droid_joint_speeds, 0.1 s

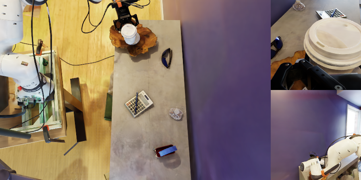R joints 68 53 -39 -89 -25 99 -49, 567 190 148, 12 -89 -44, -99 -12 -3, 78. Camera 475 -472 1192, 6 29 -95, 98 -18 0

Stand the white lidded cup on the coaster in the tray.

[0.01, 0.16, 0.09, 0.16, -0.10, 0.19, -0.01, 0.12]
